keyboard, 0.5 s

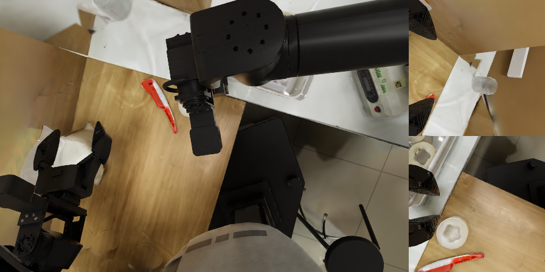R -60 605 33, 1 100 -8, -99 0 -17, 32. L -333 502 -34, -16 60 78, 98 1 19, 92. Camera 700, -12 99 -11, 99 12 0

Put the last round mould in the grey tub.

R> a13 f7 s7 i2 q2 x1
